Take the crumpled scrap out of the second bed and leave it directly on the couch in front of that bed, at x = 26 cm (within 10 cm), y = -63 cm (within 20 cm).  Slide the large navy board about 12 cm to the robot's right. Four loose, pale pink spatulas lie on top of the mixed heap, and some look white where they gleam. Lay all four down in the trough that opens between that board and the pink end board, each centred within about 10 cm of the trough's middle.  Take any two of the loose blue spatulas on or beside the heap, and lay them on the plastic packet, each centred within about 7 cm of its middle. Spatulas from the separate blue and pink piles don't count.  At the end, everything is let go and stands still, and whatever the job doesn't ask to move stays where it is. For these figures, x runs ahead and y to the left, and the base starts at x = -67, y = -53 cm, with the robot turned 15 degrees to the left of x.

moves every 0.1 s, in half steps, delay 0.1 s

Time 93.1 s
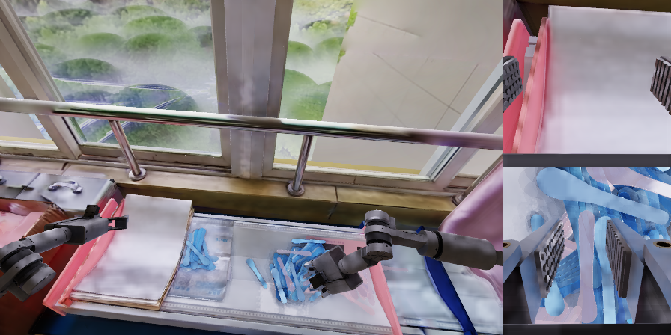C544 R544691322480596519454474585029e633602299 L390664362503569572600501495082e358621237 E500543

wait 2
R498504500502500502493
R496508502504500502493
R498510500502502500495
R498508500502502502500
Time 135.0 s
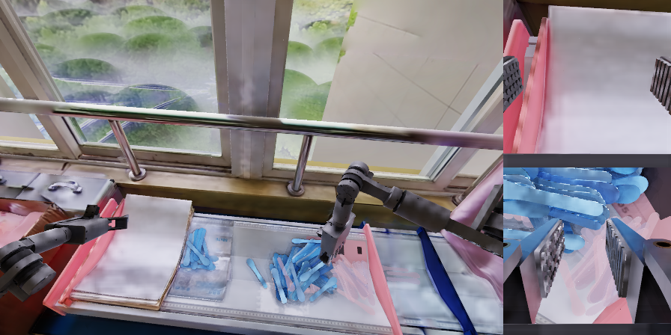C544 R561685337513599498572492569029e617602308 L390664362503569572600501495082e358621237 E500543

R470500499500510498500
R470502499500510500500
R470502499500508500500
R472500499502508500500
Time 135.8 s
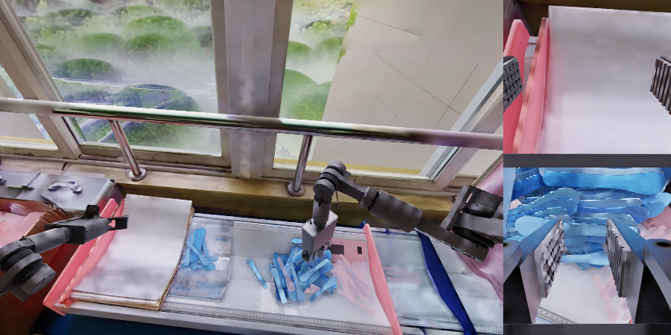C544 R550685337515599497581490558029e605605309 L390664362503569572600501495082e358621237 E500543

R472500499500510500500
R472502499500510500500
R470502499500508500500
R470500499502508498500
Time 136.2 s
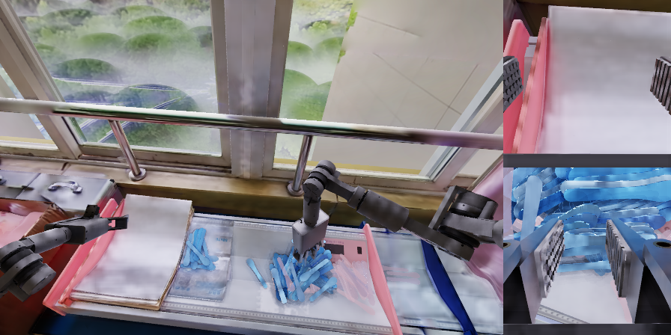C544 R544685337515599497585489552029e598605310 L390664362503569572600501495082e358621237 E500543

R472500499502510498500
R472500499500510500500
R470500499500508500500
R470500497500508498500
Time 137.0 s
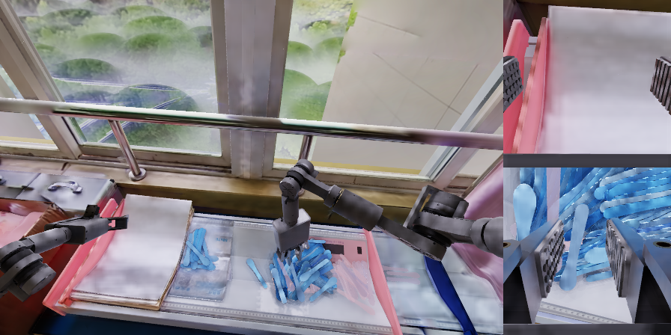C544 R533686337516599495591487539029e585605310 L390664362503569572600501495082e358621237 E500543

R478510497500508498500
R482510497500508500500
R484510499500508500500
R484508499502506500500
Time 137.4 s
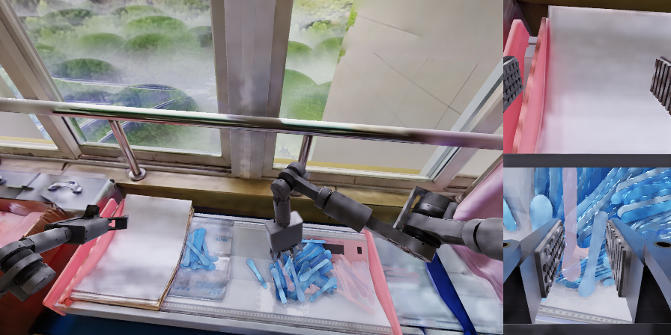C544 R528688337517598494594486532029e579605309 L390664362503569572600501495082e358621237 E500543

R488504499
R496508498
R498512500e498492508
R498512500e500490510
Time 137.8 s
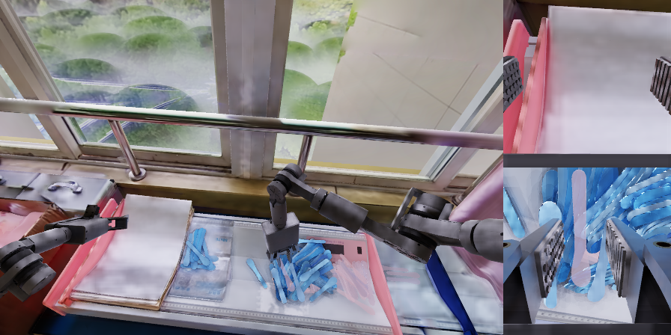C544 R526689337516598495594486530029e578605309 L390664362503569572600501495082e358621237 E500543

R502510502
R502510500
R500510498
R500510500
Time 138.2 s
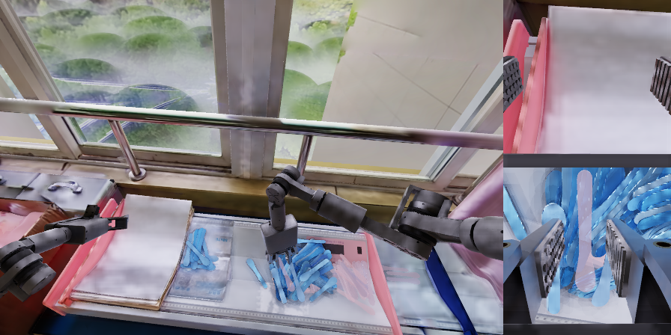C544 R526691337516599495594486530029e577604309 L390664362503569572600501495082e358621237 E500543

R500510500
R500510498e498492508
R500510498e500492508
R502508502
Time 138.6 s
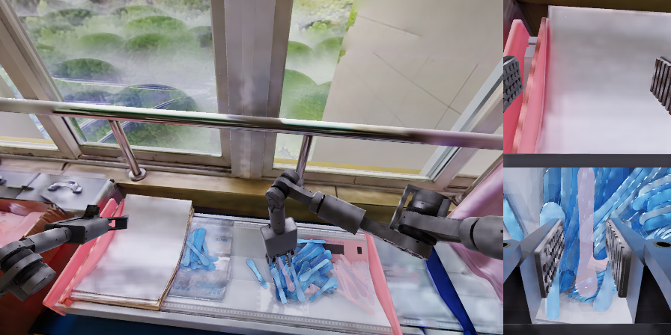C544 R526694336516599494594486530029e577604309 L390664362503569572600501495082e358621237 E500543

R502508500
R500508500
R500510500
R500506498
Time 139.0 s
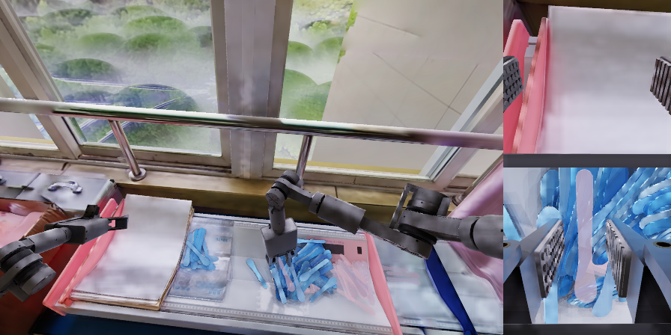C544 R526695337517599495594486530029e577603310 L390664362503569572600501495082e358621237 E500543

hold
Re498494506
Re498494506
hold
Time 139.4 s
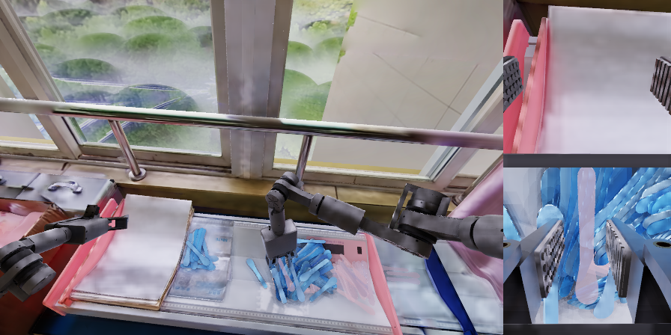C544 R526696336516598495594486530029e577603310 L390664362503569572600501495082e358621237 E500543

hold
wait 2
R500504502500502496493
R502508502500502494493
R500508500498500494495
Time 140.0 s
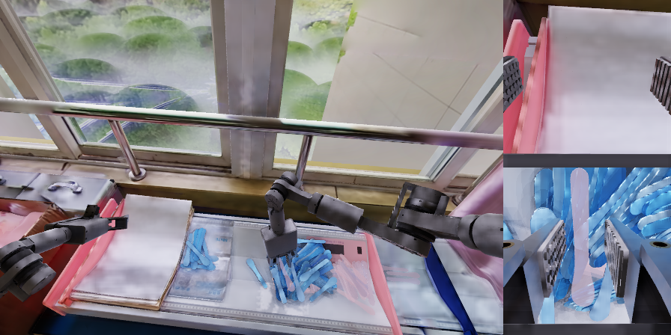C544 R527697337519598495594484529024e576603310 L390664362503569572600501495082e358621237 E500543

R500508502498500494500
R500506502500500494500
R500508500
R500508500
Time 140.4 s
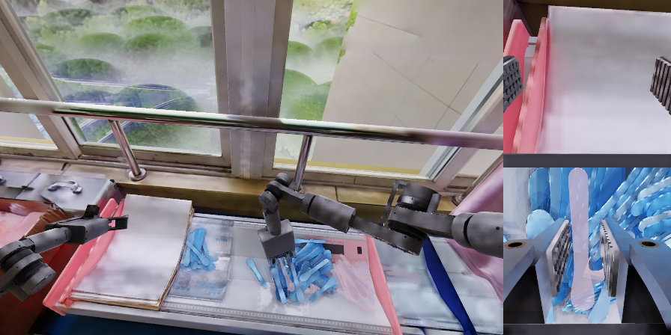C544 R527698337523597494594480529021e572601310 L390664362503569572600501495082e358621237 E500543

R502508500e502494508
R502510498e502492508
R504506502
hold
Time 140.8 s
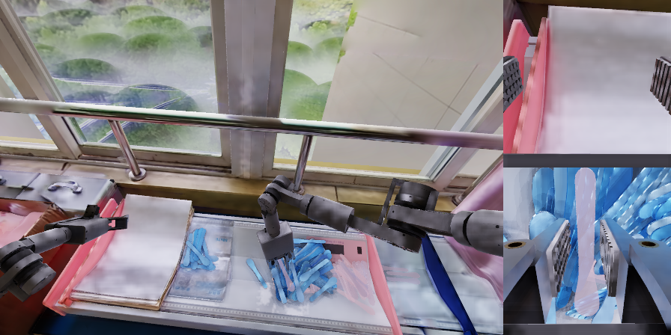C544 R527700337523597494593480530021e571600311 L390664362503569572600501495082e358621237 E500543

hold
hold
hold
R500502500500500500490
R498502500500500500490
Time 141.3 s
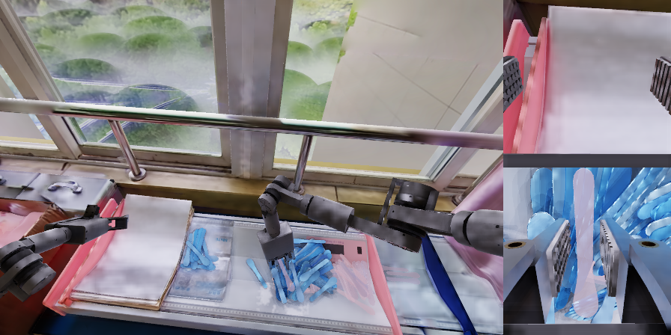C544 R527700337523597494593480530018e571600311 L390664362503569572600501495082e358621237 E500543

R500500500500500500493
hold
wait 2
R500494500
R500488500
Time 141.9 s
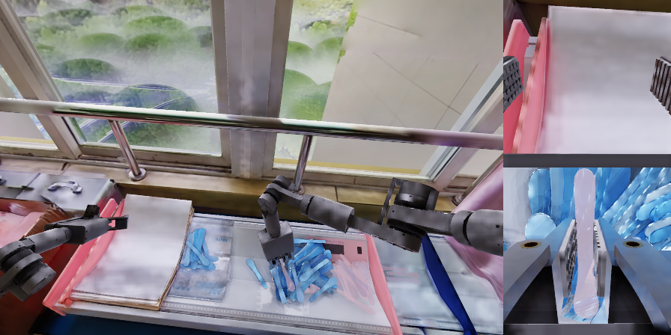C544 R527700337523597494593480530011e571600311 L390664362503569572600501495082e358621237 E500543

R500480500
R500472500
R500462502
R500456502
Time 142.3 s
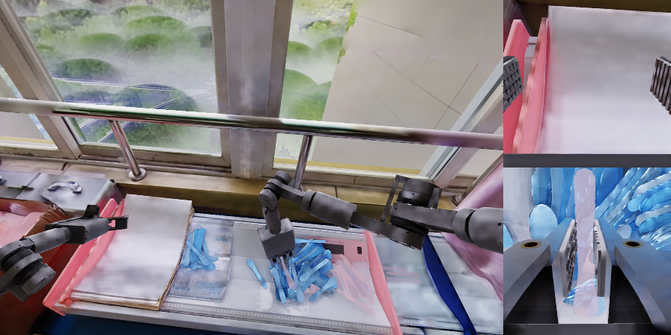C544 R527695336523597494593480530011e573599312 L390664362503569572600501495082e358621237 E500543

R498476502
R500496502
hold
hold
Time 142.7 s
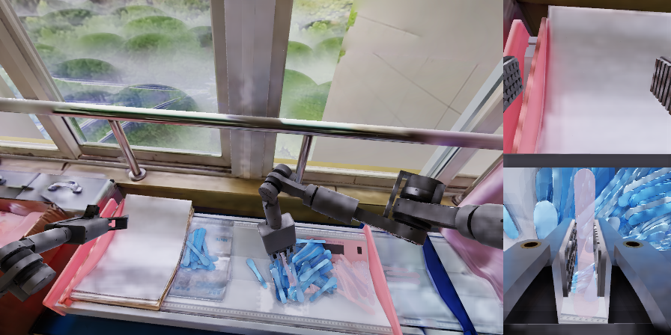C544 R527690337523597494593480530011e575598314 L390664362503569572600501495082e358621237 E500543

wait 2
R510496500
R522492499
R526490501
R526490501
R522492501
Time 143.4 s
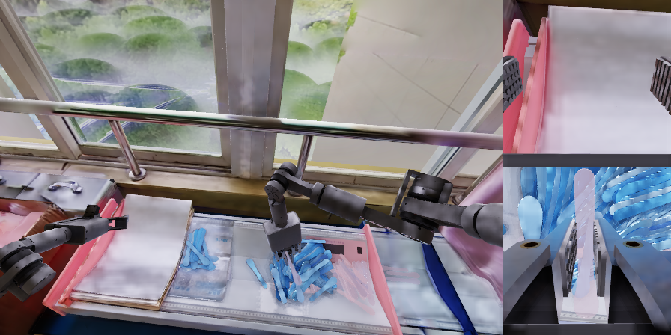C544 R531688337523597494593480530011e579599314 L390664362503569572600501495082e358621237 E500543

R524494499
R526494499
R528494501
R528494501500498500500
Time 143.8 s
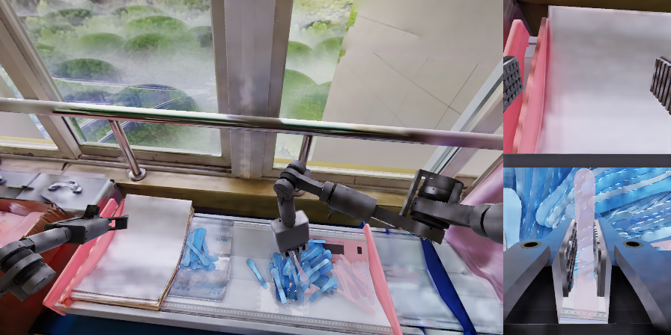C544 R537686337522597494593480530011e586599315 L390664362503569572600501495082e358621237 E500543

R526494499
R526496499500494502500
R528498499500490502500
R530498501500490502500
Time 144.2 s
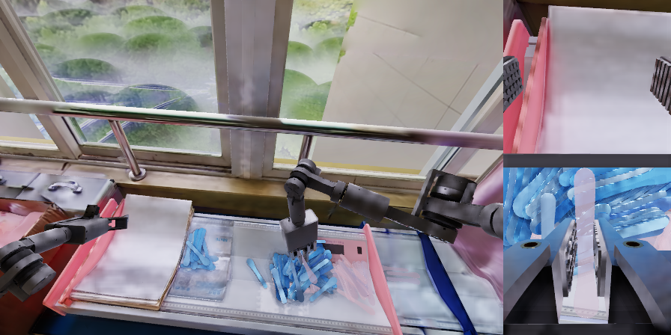C544 R542685337522597495593481533011e591599315 L390664362503569572600501495082e358621237 E500543

R528498501498490502500
R530498499498490502500
R528498499500490502500
R530500501500490502500
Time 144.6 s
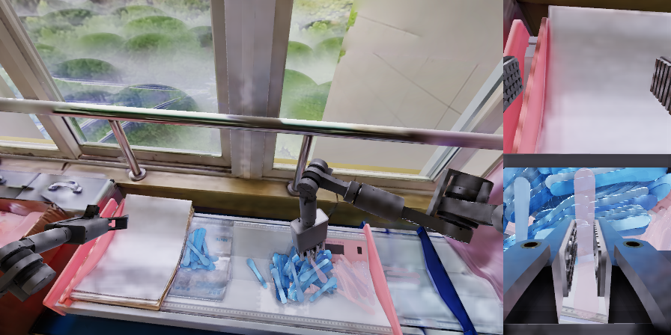C544 R549684336521598496590483541011e600599315 L390664362503569572600501495082e358621237 E500543

R528502501498488502500
R530502499498488500500
R528500499500490502500
R528500499500490502500
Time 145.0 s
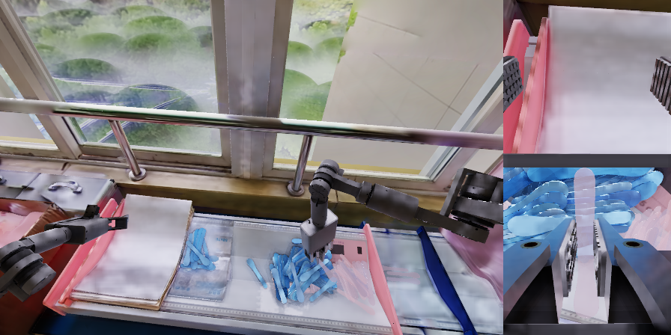C544 R554684336519598497586485549011e607598315 L390664362503569572600501495082e358621237 E500543

R530500499500490502500
R528500499498490502500
R530500499498490502500
R528500501500490502500
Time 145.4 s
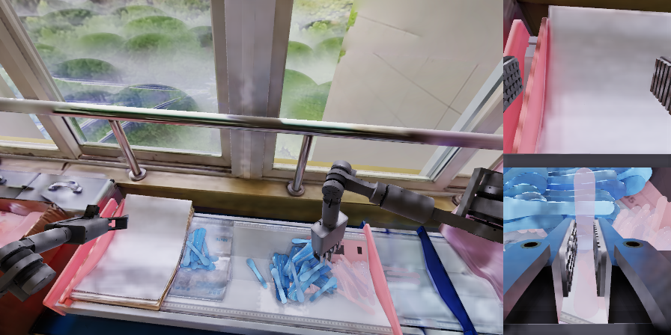C544 R560684336517598498582487556011e614596314 L390664362503569572600501495082e358621237 E500543

R530502501500490502500
R528502499498490502500
R530500499498490500500
R530500499500490502500
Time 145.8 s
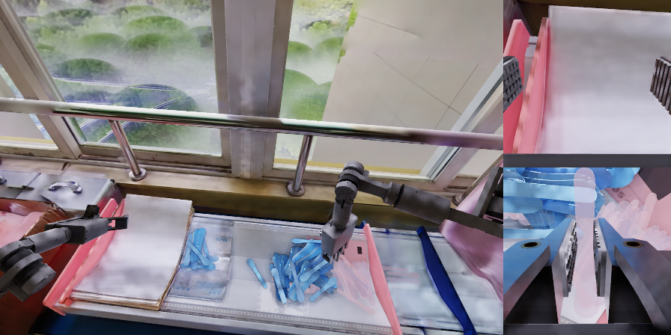C544 R566684336516599498577488562011e621595313 L390664362503569572600501495082e358621237 E500543

R528500499500490502500
R530500499500490500500
R528500499498490502500
R530500499498490502500
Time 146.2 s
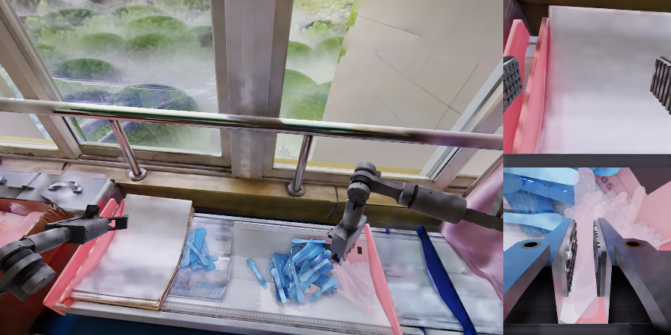C544 R571684336515599499573489568011e627593312 L390664362503569572600501495082e358621237 E500543

R530500501500490502500
R528502499500490502500
R530502499498490502500
R530500499498490502500
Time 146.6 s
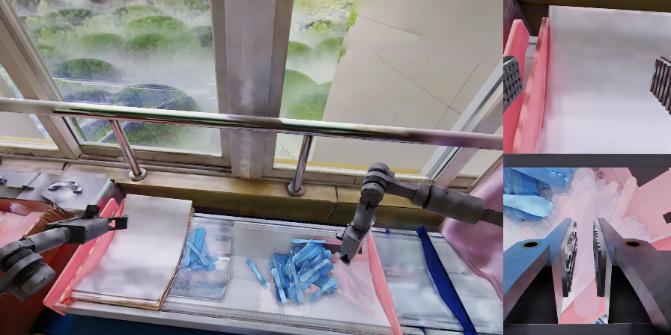C544 R577684336513599500567491573011e633590310 L390664362503569572600501495082e358621237 E500543

R530500499500490500500e527496485
R530500499500490502500e527496485
R528502497498492502500
R530500499498490500500
